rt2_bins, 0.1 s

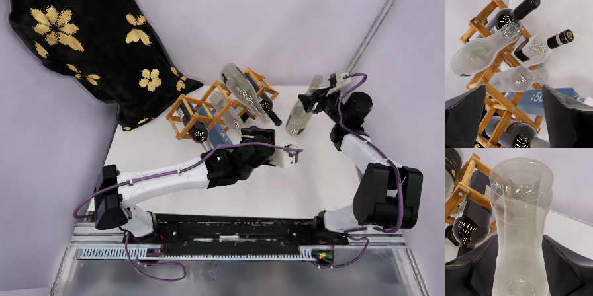R 455 -274 260, 88 47 -2, 47 -88 -2, 49. L 260 -72 270, 76 -49 -43, -55 -14 -82, 60. Camera -111 13 854, 49 3 -87, 1 -100 -3

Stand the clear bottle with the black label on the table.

0 143 116 126 128 129 117 236 133 128 125 135 115 128 75
